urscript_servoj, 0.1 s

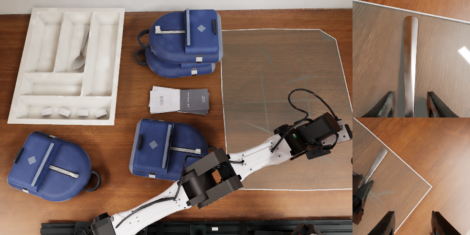R joints -46 60 58 -57 0 0, 184 -434 213, 35 -36 -87, -72 -70 0, 35. L joints -63 161 137 -19 8 9, 307 -375 15, 21 -71 -68, -96 -28 0, 30. Camera 59 55 896, 32 3 -95, 5 -100 -2
servoj([-0.8027, 1.0454, 1.0087, -1.0027, -0.0080, 0.0001]) # right
rq_move(161) # right
servoj([-1.0947, 2.8043, 2.3864, -0.3231, 0.1372, 0.1543]) # left
rq_move(174) # left

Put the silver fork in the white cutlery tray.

rq_move(162) # right
servoj([-1.0936, 2.8600, 2.4879, -0.3537, 0.1406, 0.1541]) # left
rq_move(173) # left
